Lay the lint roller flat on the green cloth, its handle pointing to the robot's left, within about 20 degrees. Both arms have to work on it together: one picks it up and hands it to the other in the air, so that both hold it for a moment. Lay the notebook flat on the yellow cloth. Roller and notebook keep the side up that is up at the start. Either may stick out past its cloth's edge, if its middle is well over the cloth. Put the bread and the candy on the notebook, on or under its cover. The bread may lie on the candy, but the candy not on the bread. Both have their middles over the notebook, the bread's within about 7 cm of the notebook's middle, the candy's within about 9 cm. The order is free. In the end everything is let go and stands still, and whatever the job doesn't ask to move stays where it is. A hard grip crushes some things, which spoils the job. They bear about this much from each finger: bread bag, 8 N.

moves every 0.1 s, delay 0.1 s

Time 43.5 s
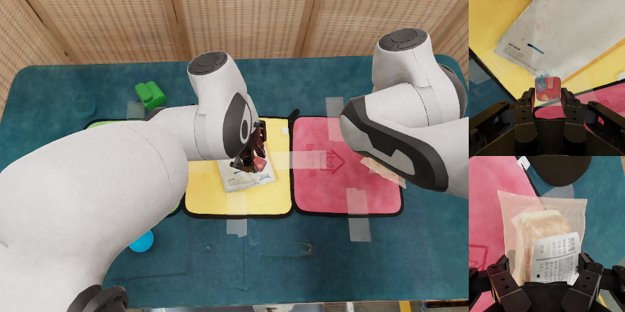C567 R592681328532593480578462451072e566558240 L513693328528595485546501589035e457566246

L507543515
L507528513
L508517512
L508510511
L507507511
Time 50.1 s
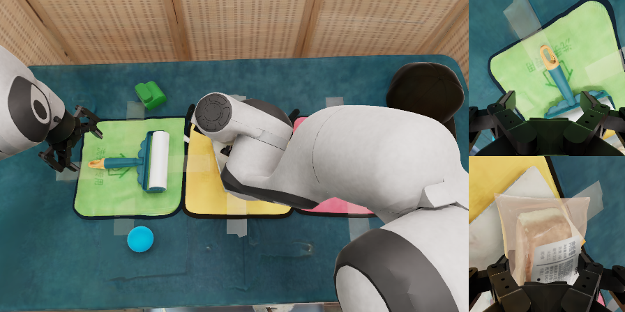C567 R504702352517593534542462582072e547574258 L411681329514599493544500590085e431556236

L501501499
hold
hold
hold
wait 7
R501500499500500499512
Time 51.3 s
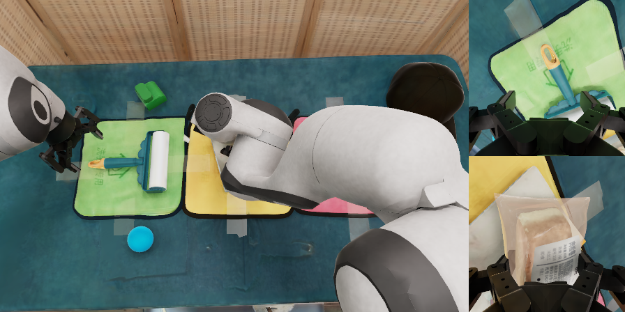C567 R504702352517593534542462583072e547574258 L412681329514599493544500590085e431555236

R501500499500500499512
R501500499500500500509
hold
R499490496
R497479492
R494465487
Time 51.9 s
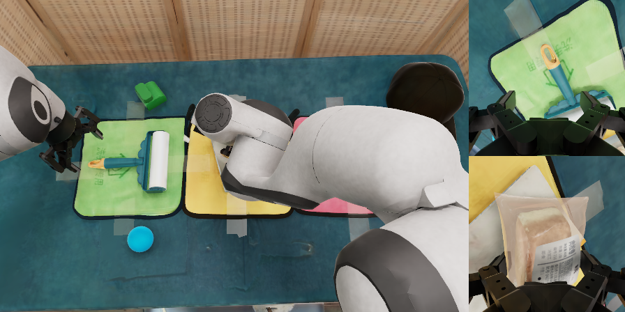C567 R504702352517592534542462582085e547572256 L412681329514599493544500590085e431555236

R491454482
R491445477
R493440473497500498500
R498440474496500498500
R501441476496500498500
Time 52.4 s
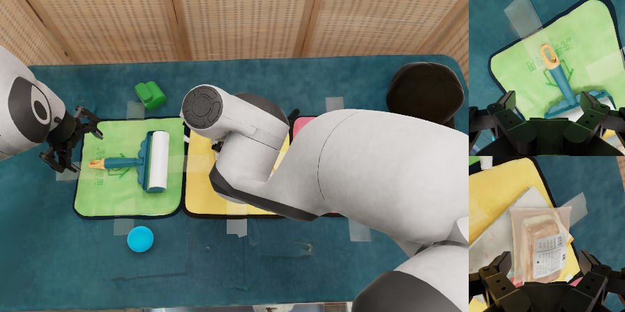C567 R499684348516592536543461581085e547565248 L412681329514599493544500590085e431555236

R504452480496500498500
R505463483496499498500
R505479486496499498500
R505491488495499499500
R504498490495499499500
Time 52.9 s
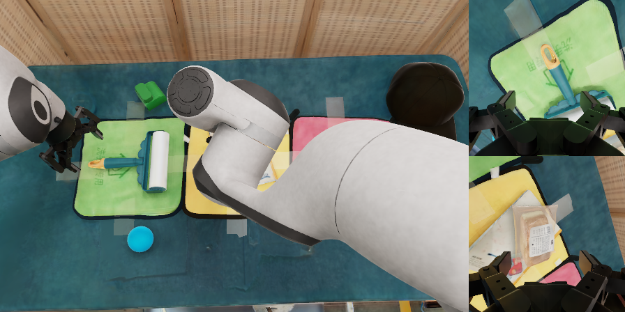C567 R498670346517591537543459581085e548558239 L412681329514599493544500590085e431555236

R504501491495499499500
R503501492495499499500
R502500493496499500500
R501499494497499500500
R501498496
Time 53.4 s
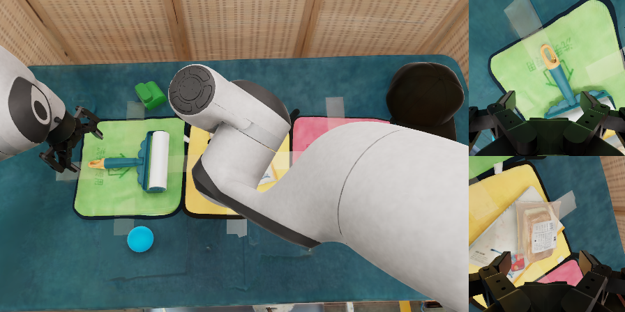C567 R499671344517592534543462582085e548558238 L412681329514599493544500590085e431555236

R501498497
R500498499
hold
hold
hold
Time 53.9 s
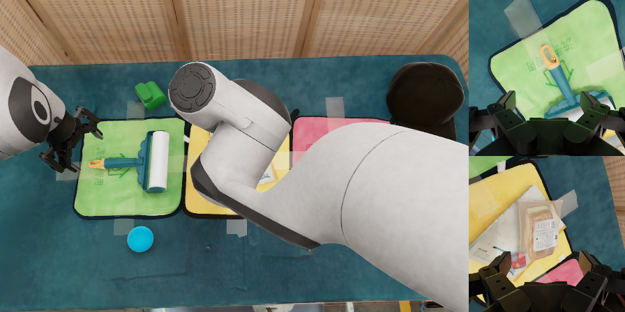C567 R499670343517593534542462583085e549557238 L412681329514599493544500590085e431555236

hold
hold
hold
hold
hold
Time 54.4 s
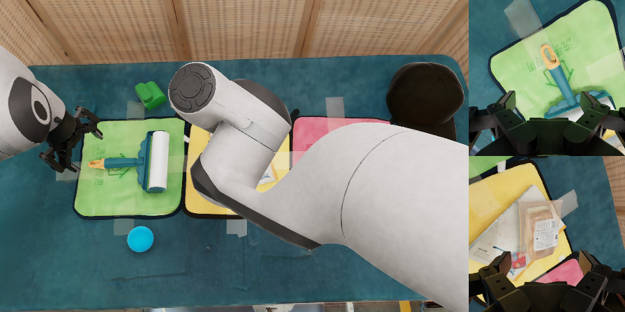C567 R499670343517593534542462583085e549557237 L412681329514599493544500590085e431555236

hold
hold
hold
hold
hold
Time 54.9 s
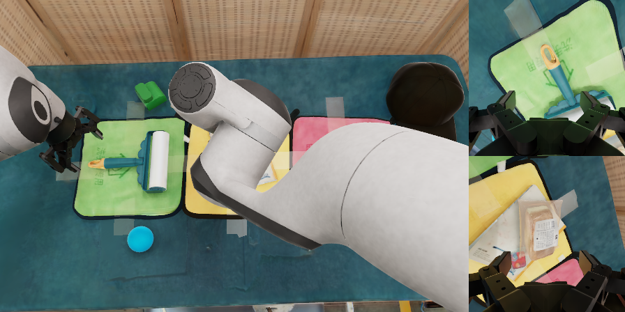C567 R499670343517593534542462583085e549557237 L412681329514599493544500590085e431555236

done
